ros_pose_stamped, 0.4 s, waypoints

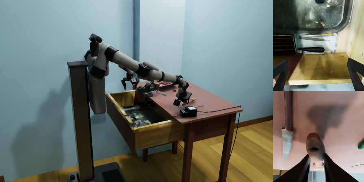R 598 -240 31, 48 21 -85, -40 92 0, 21. L 309 179 43, 2 0 -100, -100 2 -2, 89. Camera -359 -1634 722, 35 87 -34, 93 -37 0
right_pose: {position: {x: 0.5982, y: -0.2402, z: 0.0312}, orientation: {x: -0.193, y: 0.943, z: 0.057, w: 0.266}}
right_gripper: {position: 0.0209}
left_pose: {position: {x: 0.3092, y: 0.1790, z: 0.0428}, orientation: {x: -0.701, y: 0.713, z: -0.006, w: 0.009}}
left_gripper: {position: 0.0889}

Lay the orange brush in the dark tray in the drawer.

right_pose: {position: {x: 0.5987, y: -0.2441, z: 0.0444}, orientation: {x: -0.193, y: 0.943, z: 0.052, w: 0.265}}
right_gripper: {position: 0.0000}
